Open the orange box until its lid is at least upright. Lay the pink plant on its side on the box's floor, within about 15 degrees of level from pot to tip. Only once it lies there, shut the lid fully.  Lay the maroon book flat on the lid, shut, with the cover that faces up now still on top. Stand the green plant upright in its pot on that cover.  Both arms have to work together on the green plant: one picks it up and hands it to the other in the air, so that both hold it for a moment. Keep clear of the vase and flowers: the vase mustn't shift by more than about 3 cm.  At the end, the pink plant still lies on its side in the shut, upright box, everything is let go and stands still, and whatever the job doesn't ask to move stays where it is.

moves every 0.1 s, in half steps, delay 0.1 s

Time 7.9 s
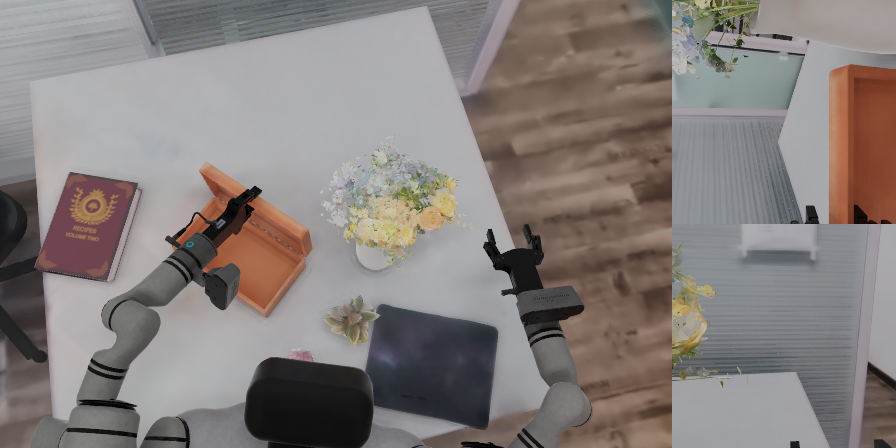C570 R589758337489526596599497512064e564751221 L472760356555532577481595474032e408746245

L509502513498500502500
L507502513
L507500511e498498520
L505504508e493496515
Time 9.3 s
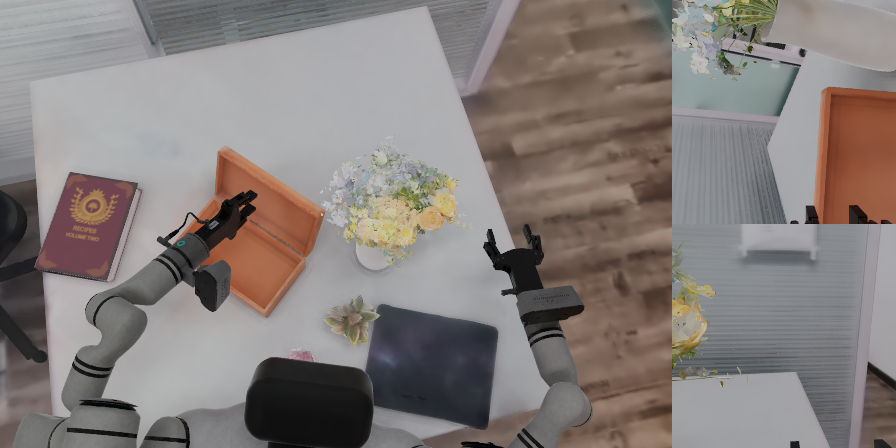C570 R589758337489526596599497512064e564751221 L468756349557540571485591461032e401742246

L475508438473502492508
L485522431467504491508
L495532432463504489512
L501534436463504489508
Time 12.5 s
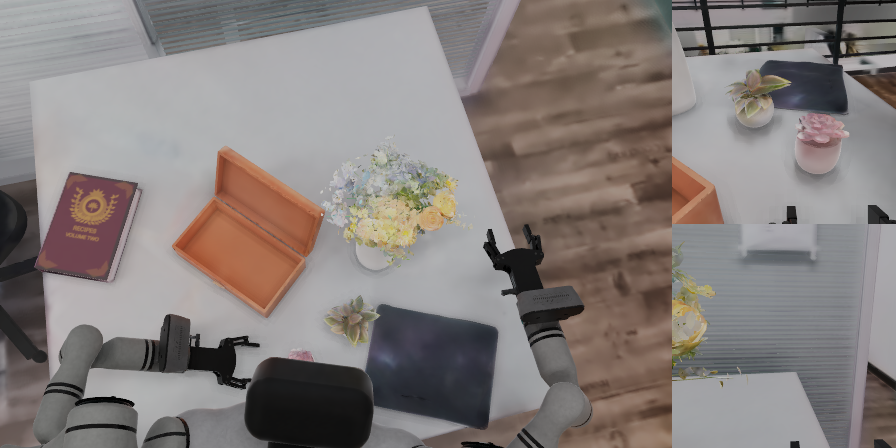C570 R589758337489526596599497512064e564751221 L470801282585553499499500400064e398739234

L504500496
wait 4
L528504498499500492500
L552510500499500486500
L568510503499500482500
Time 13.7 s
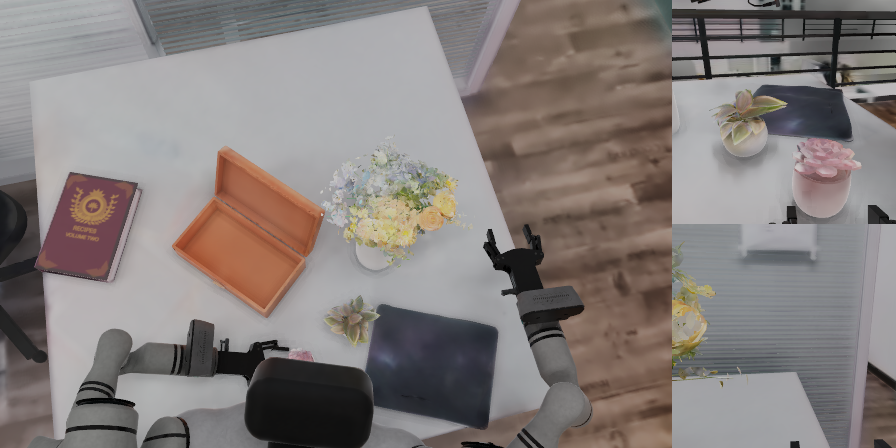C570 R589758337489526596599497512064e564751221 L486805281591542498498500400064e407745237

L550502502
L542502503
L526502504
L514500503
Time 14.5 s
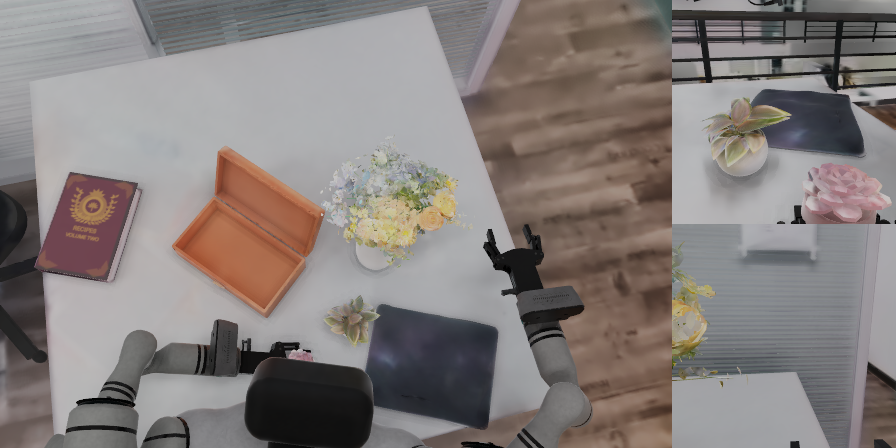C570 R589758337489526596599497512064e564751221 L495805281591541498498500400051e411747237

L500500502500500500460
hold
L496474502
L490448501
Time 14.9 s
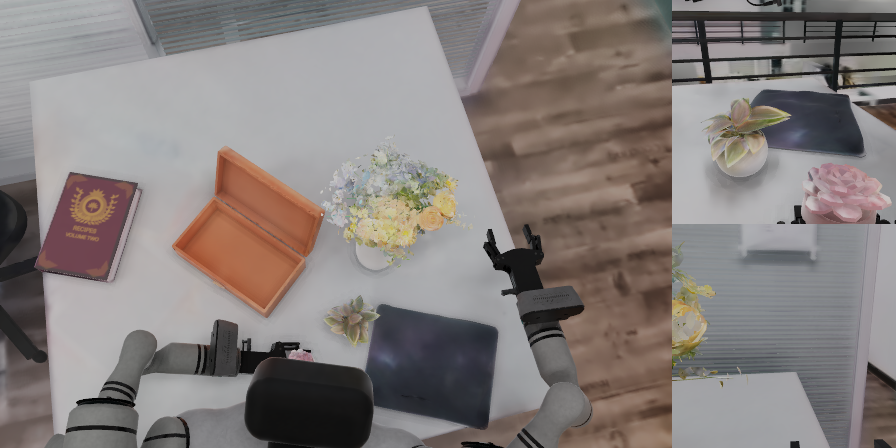C570 R589758337489526596599497512064e564751221 L495804282591541499498500400051e410747236

L488446499
L486454499
L492474499
L496494498
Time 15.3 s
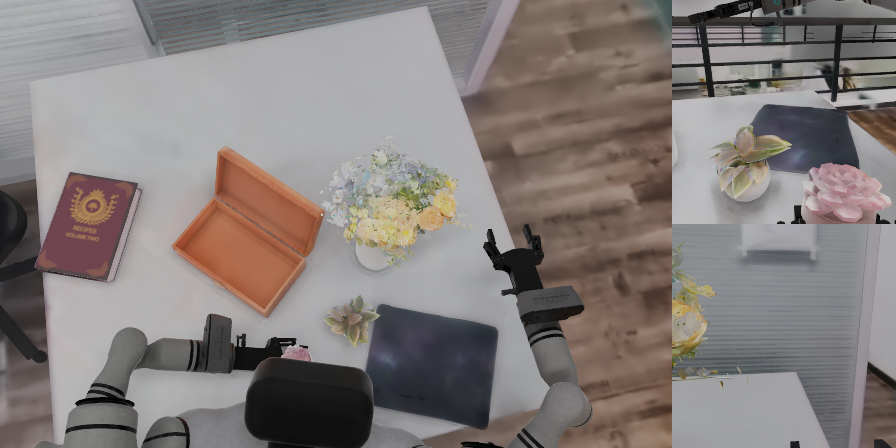C570 R589758337489526596599497512064e564751221 L493794282591541499498500400051e407745234

hold
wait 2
L491494511505504508490
L486490523509508513490
L481484540518514521490
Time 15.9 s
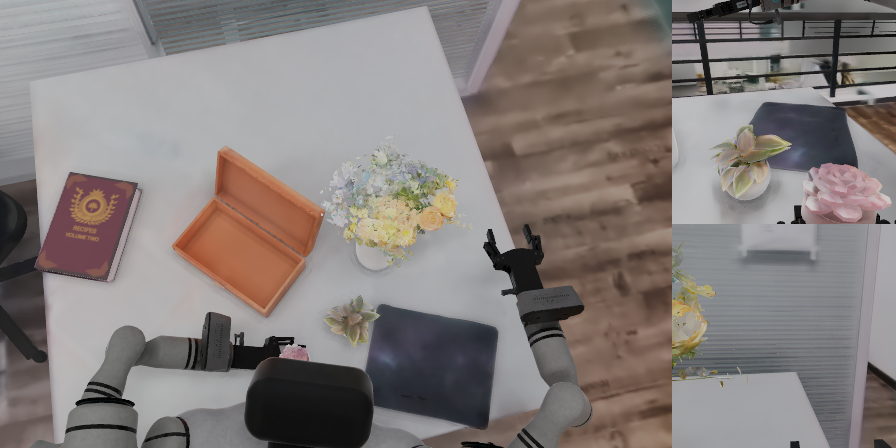C570 R589758337489526596599497512064e564751221 L492793284589545497496502400051e404744238

L476482548520518527490
L474478552524518528490
L474478550524518530490
L474478548522520530490
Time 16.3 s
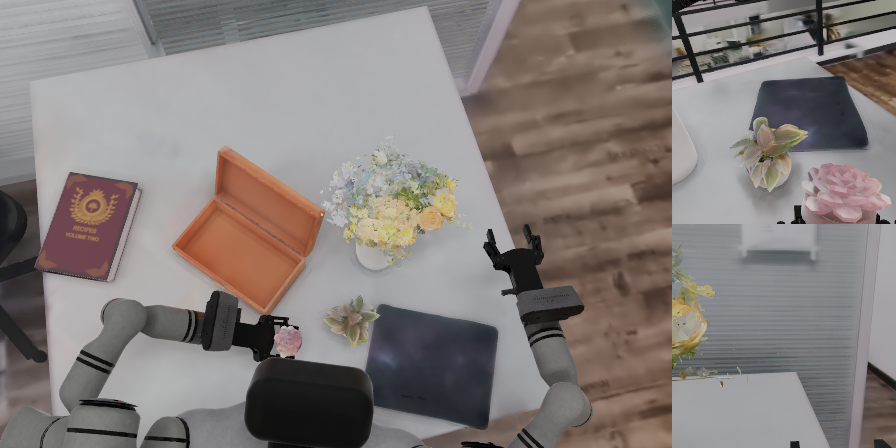C570 R589758337489526596599497512064e564751221 L488789292580560495485512402051e399741249

L472478552522520528490
L474478552522518528490
L474476552522518528490
L476478552522520528490
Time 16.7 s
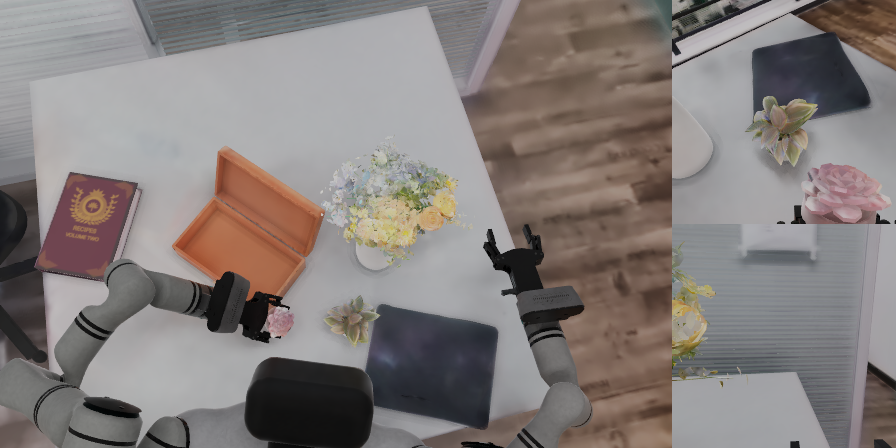C570 R589758337489526596599497512064e564751221 L481785303563578496467522408051e397733268

L474480552522518530490
L476482548522518528490
L476484546522520528490
L476488546522518528490
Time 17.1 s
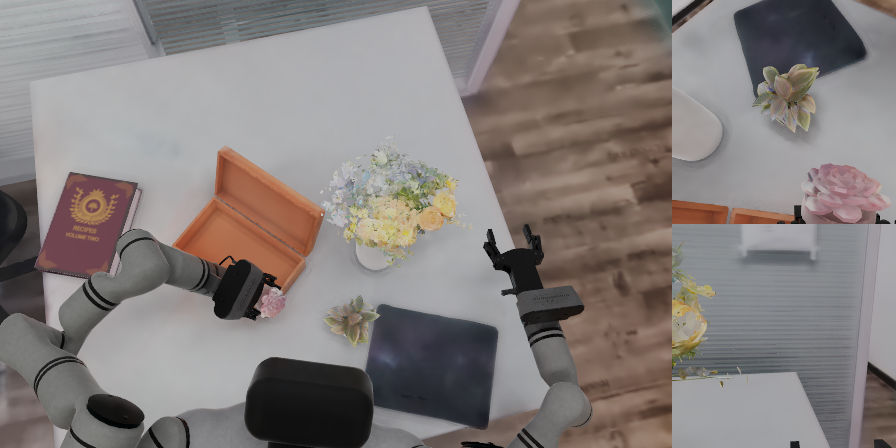C570 R589758337489526596599497512064e564751221 L477782312547588501452526416051e398726281

L477490546522518528490
L477492544520518529490
L477492544520518529490
L477496542522518528490e535480535
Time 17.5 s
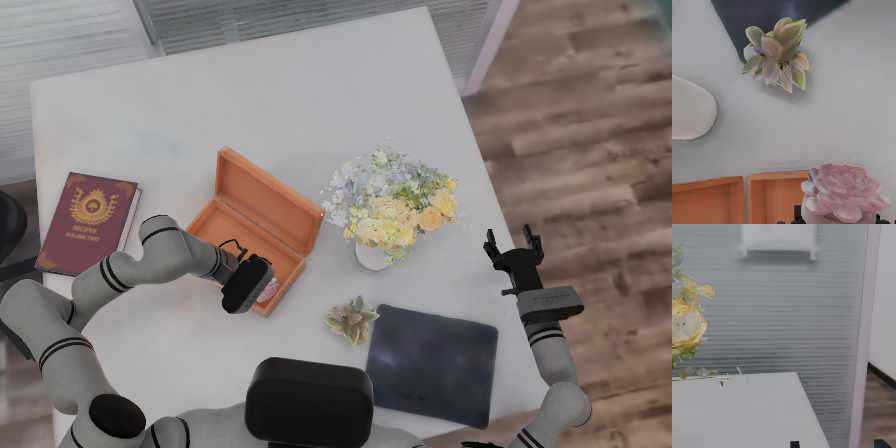C570 R589758337489526596599497512064e564751221 L471780321527596511435526429051e404718292

L477498540522518528490e535484531
L481502534520518529490
L483502535520518529490
L483504535520518529490
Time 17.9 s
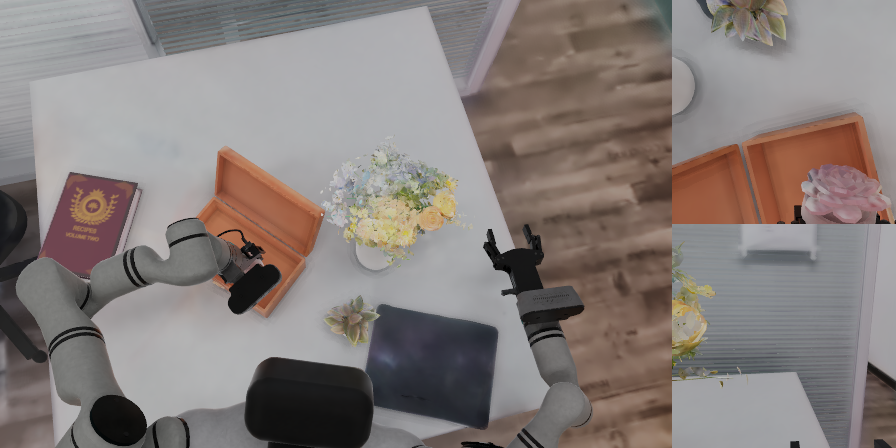C570 R589758337489526596599497512064e564751221 L465781329508597523422520441051e410715297

L483506535520518529490
L481506534520518529490
L483504533520518527490
L483506533520518527490
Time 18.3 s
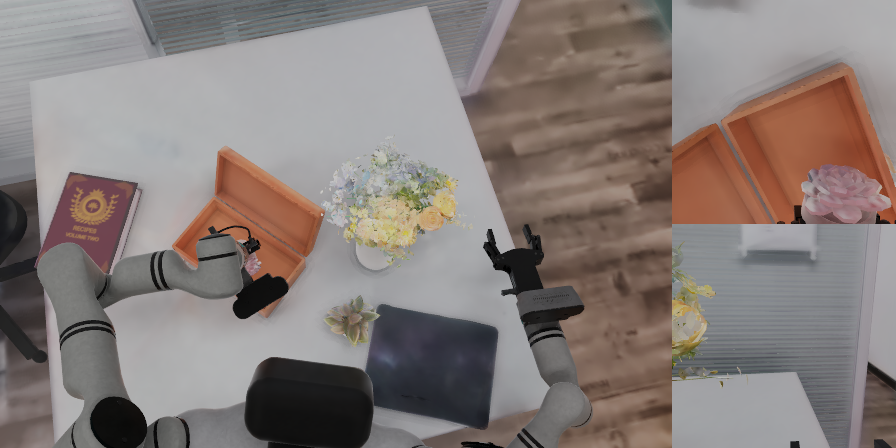C570 R589758337489526596599497512064e564751221 L461782335493593535413512452051e415713301

L483506535520518529490
L486530527516514523490
L494554521513510515490
L498568506504504506490
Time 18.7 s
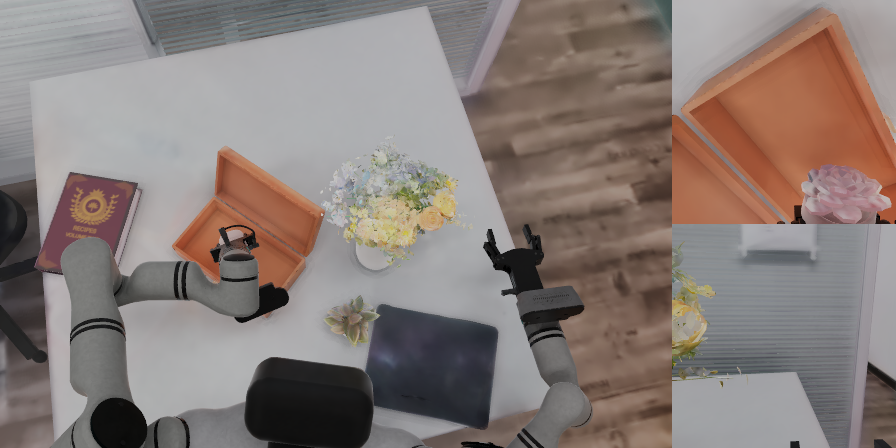C570 R589758337489526596599497512064e564751221 L457787342481586548407501463051e420714302

L504570500
L504556498
L504542498
L504520500500502500514
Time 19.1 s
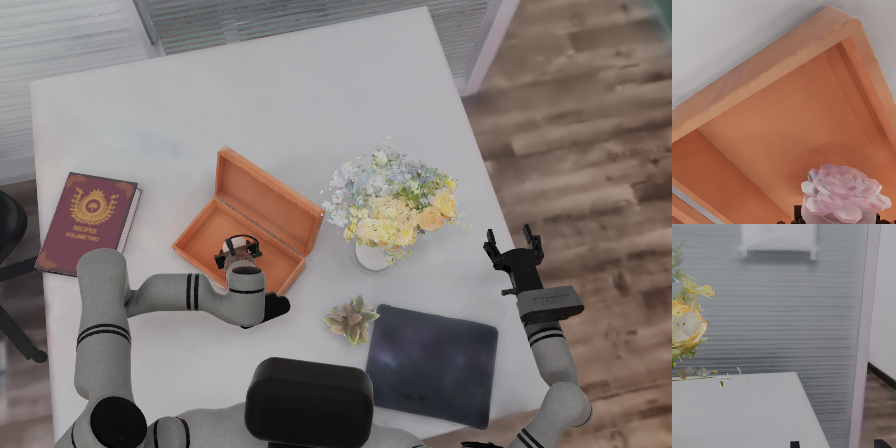C570 R589758337489526596599497512064e564751221 L457800342481585549407500463051e421720299

L502506500500502500514
L504500500502500500512
hold
hold
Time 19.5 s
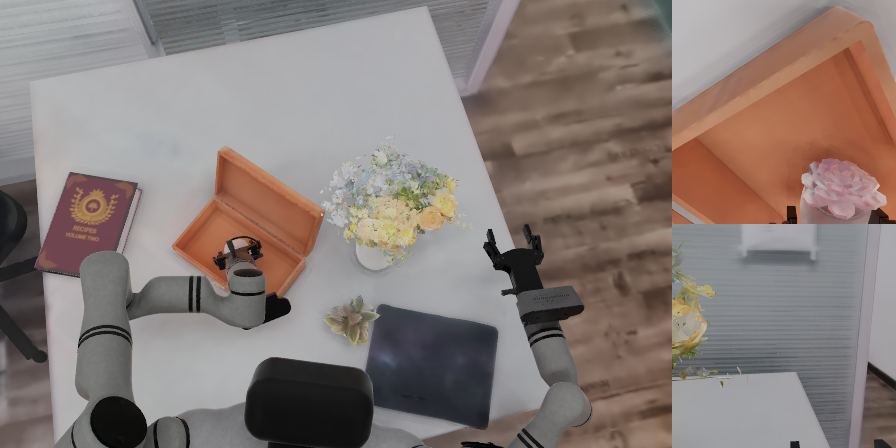C570 R589758337489526596599497512064e564751221 L457801342481585550407500463064e422721299

hold
hold
L502484494
L505468490
L505448490
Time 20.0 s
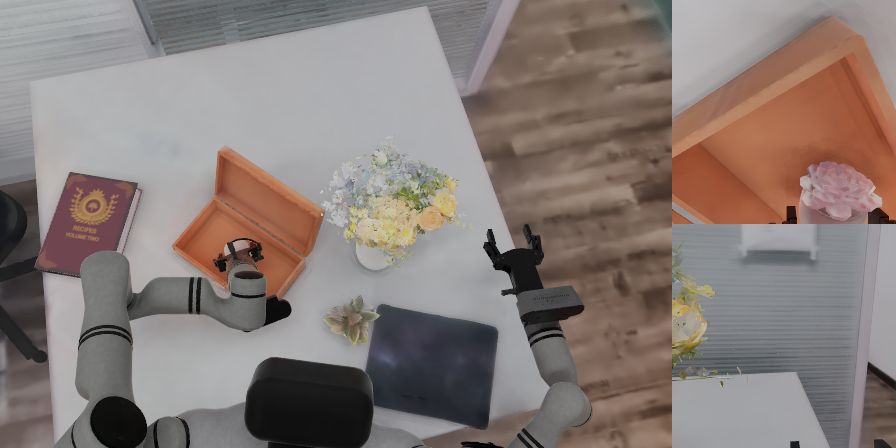C570 R589758337489526596599497512064e564751221 L458798340481585549407500464064e422720299

L505438486
L505450490
L504464494
L502480496
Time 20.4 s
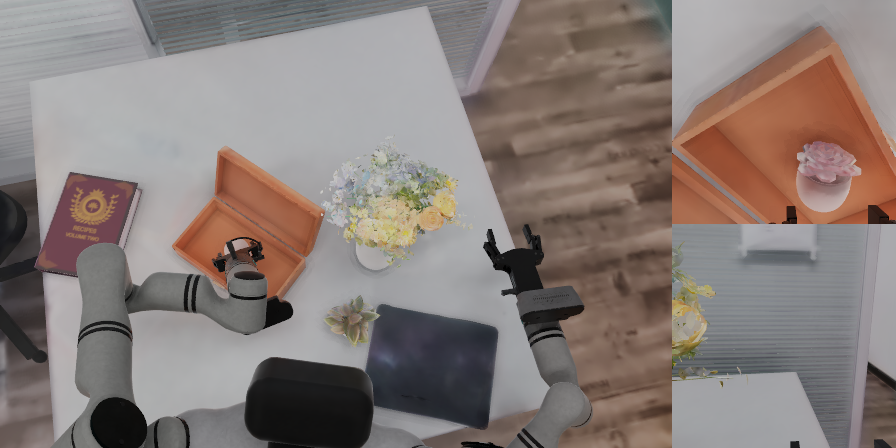C570 R589758337489526596599497512064e564751221 L459788337481585549407500464064e423718301

L500492500
hold
hold
L502486506501498490500
L505474508505498482500
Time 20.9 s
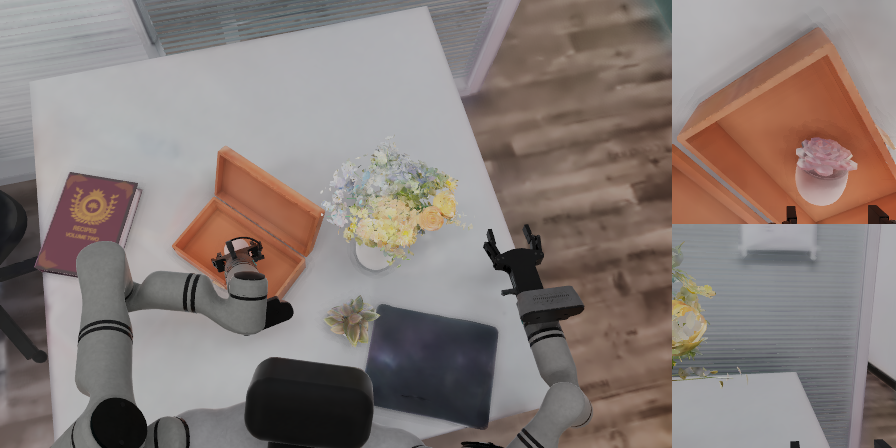C570 R589758337489526596599497512064e564751221 L459787337482585550407501464064e422717301

L501462512508496471500
L503454514509494465500
L499450516509492465500
L501450514509494465500
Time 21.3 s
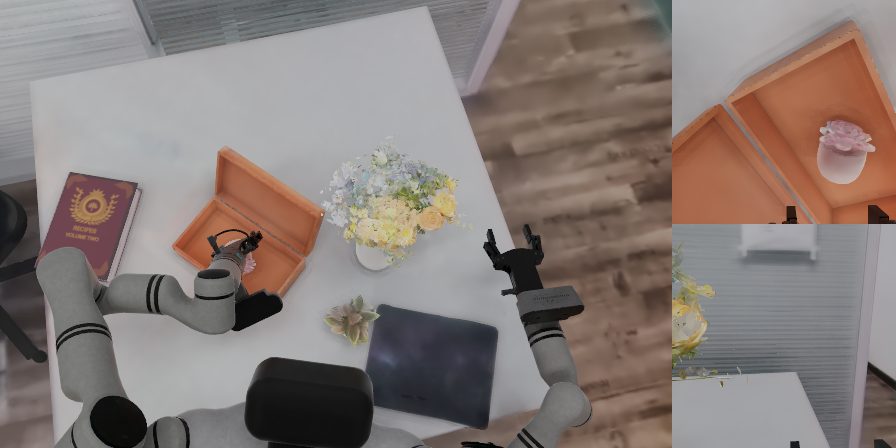C570 R589758337489526596599497512064e564751221 L461778340499584554410523462064e410714298

L501452514509494465500
L501456514509492465500
L505462516509492465500
L505468518509494465500
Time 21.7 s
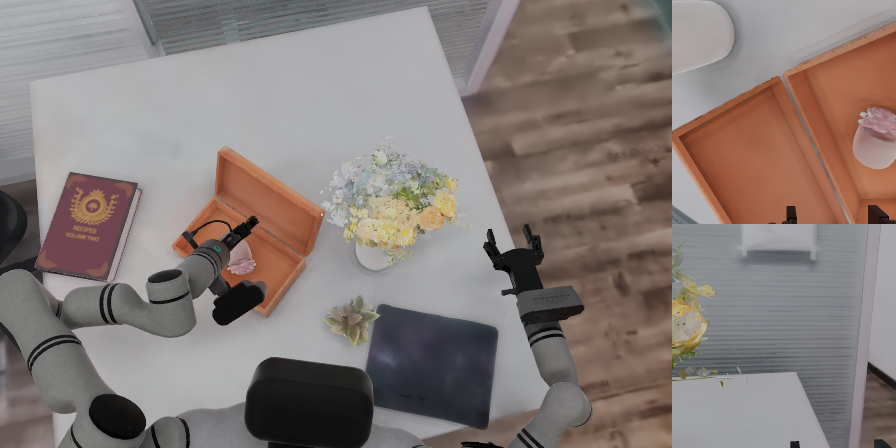C570 R589758337489526596599497512064e564751221 L464767343520577561423551461064e396714287

L508476521509494463492
L510482525509494463492
L512490527507494463487
L516494529507494463491
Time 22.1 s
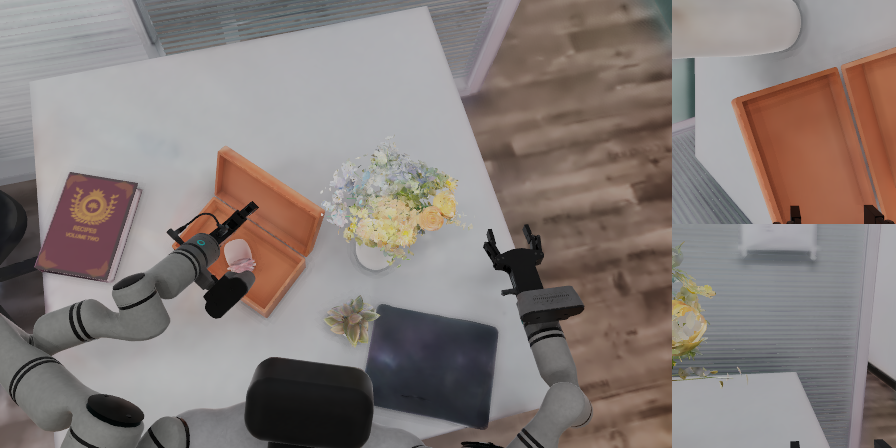C570 R589758337489526596599497512064e564751221 L466762348535566566439570463056e389718276

L518496529509494463487e501552438
L518498527507494467491e510550445
L511502515504494478495
L511498513505496482488
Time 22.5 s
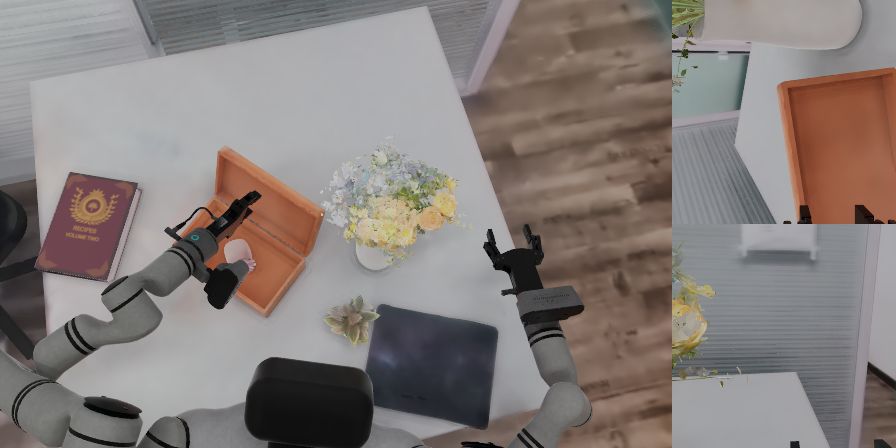C570 R589758337489526596599497512064e564751221 L470761353546553571458584465042e388726265

L509498515505498482489
L507500513503498484493
L509500511503498486500
L509500507503498490500
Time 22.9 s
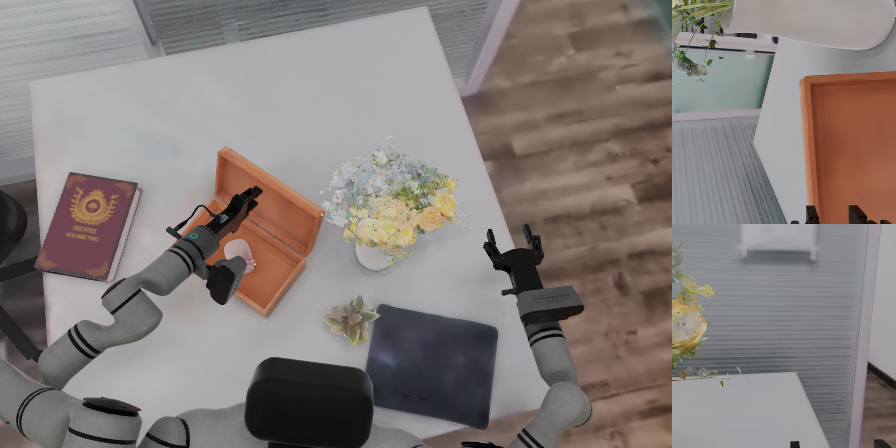C570 R589758337489526596599497512064e564751221 L471761357551544574469589468031e390730261

L507502508503498490500
L509500509503498486500
L507502508501498488500
L504502502
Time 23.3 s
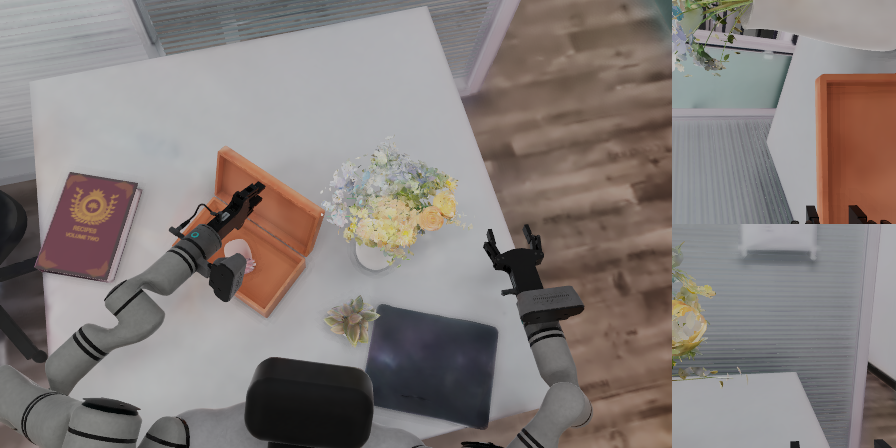C570 R589758337489526596599497512064e564751221 L473760359553538575477592469031e391732259

hold
hold
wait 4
L507506511500500500495
L514512521500500500495
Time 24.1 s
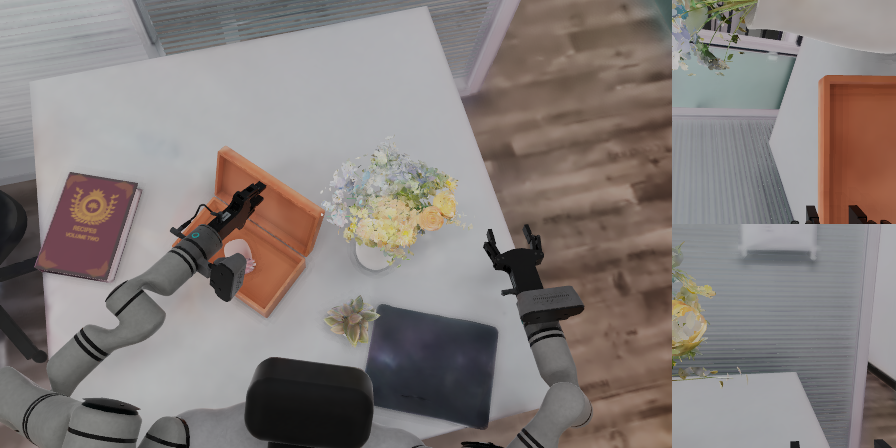C570 R589758337489526596599497512064e564751221 L473762359553538576479592469030e393733260

L522512526502502500495
L526510528502502500495
L522508524500500500495
L520506521
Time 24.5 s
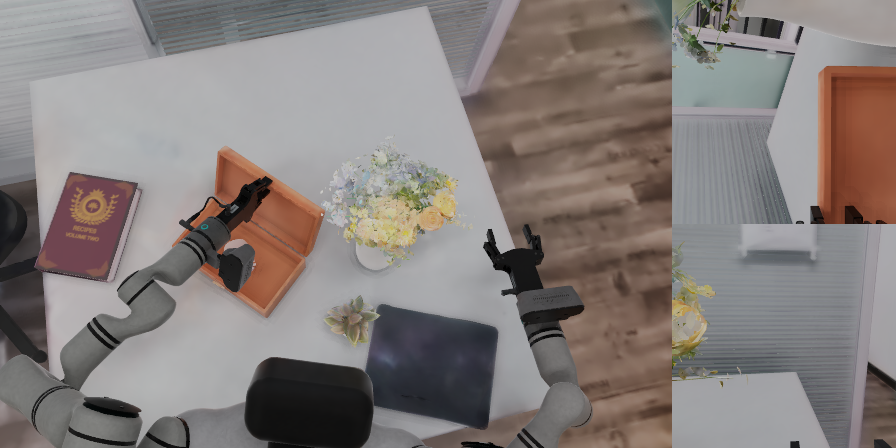C570 R589758337489526596599497512064e564751221 L477764364554538575479593469023e396735263

L511504513500500500495
L506500506502500500495
L502498502502502500495
L500498500500500500495
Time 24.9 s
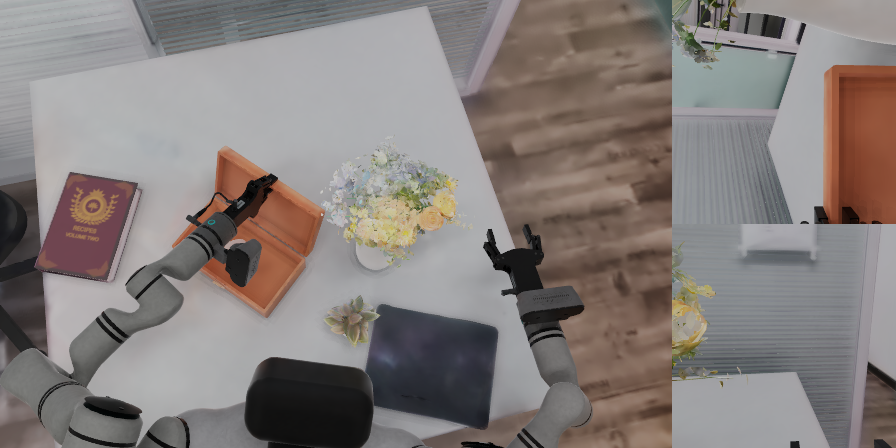C570 R589758337489526596599497512064e564751221 L479765366554537575479593469017e398736266

L498498500500500502495
L500498502500500500495
L498500502500500500495
L498500500500500500495
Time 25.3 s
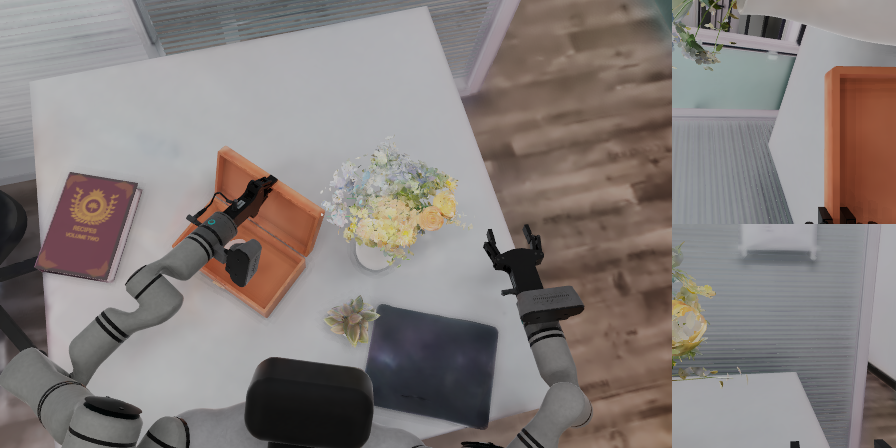C570 R589758337489526596599497512064e564751221 L479765366554537575479593470010e398736266

L498502500500500500495
L498504498500500502495
L498504498500500502495
L498504498498500500495
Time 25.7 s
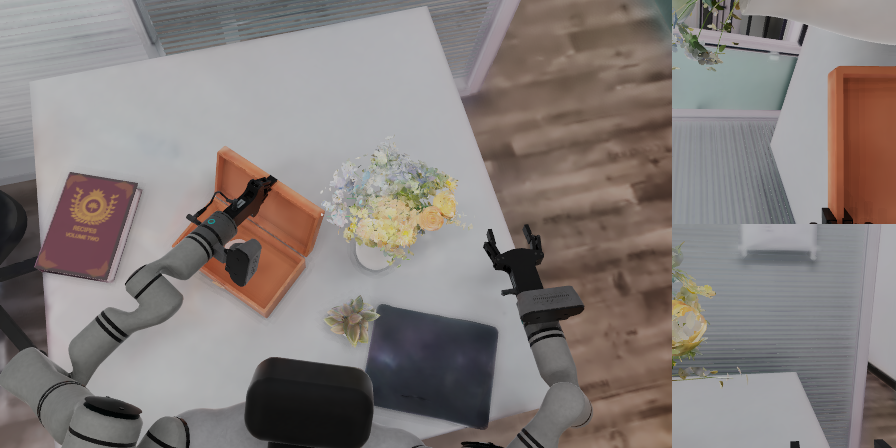C570 R589758337489526596599497512064e564751221 L479764366554537576479593470007e398736265

L493498490506500496508
L487494483513500491500
L478490470519498486500
L469488458525498482500
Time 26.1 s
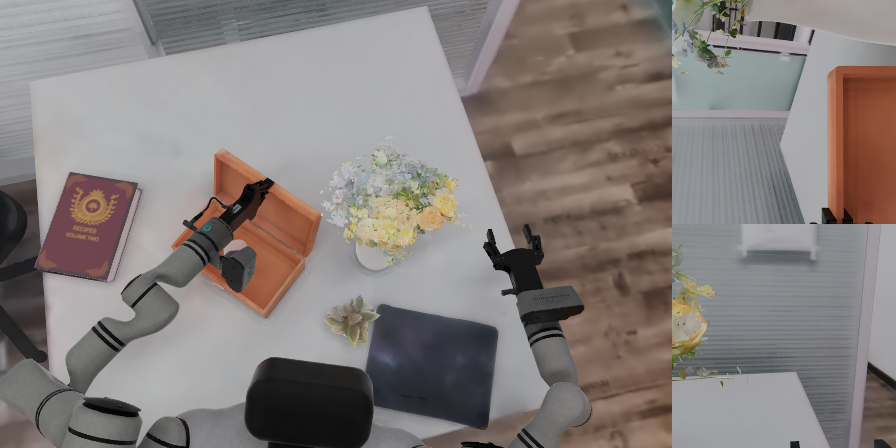C570 R589758337489526596599497512064e564751221 L477763363556527578484596478007e397737258

L462492451525500482500
L460496447523500482500
L460504445517500487508
L460510445511498491500
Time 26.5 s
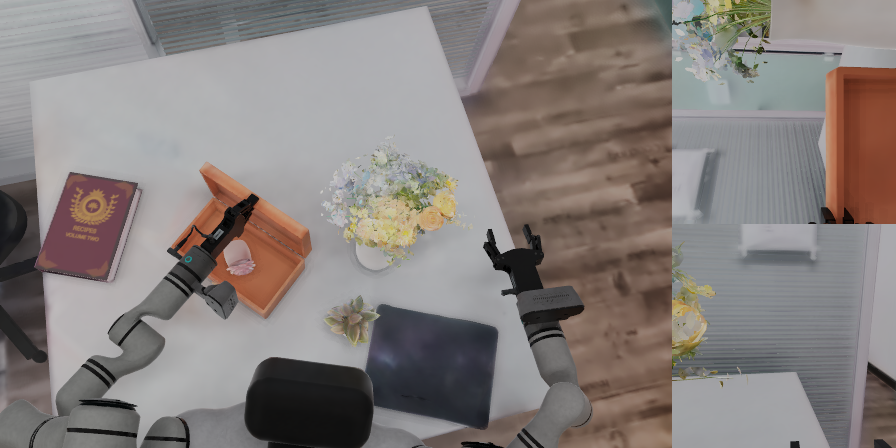C570 R589758337489526596599497512064e564751221 L469761353558506581497600495009e395737244

L460516447506498498500
L462520449500500500508e476472472
L466524454e472470480
L469526460496500502508
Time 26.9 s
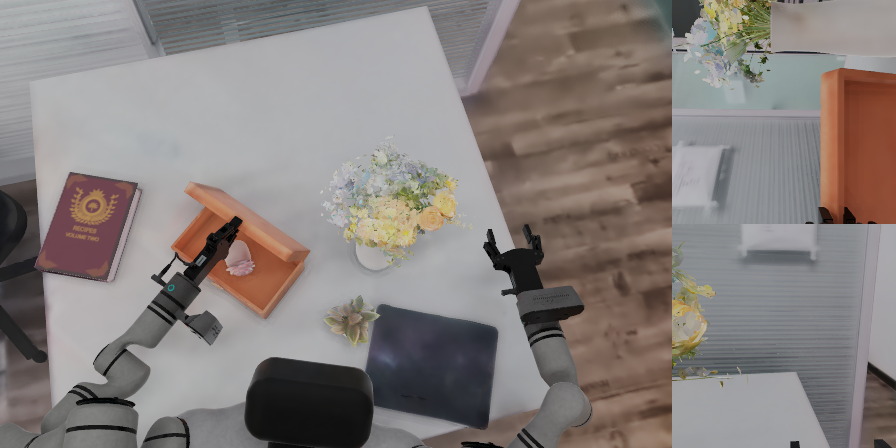C570 R589758337489526596599497512064e564751221 L462764342558503581499600498012e392734237

L478516476496500502514
L487508487
L491498491500500502524
L495490490502500500517
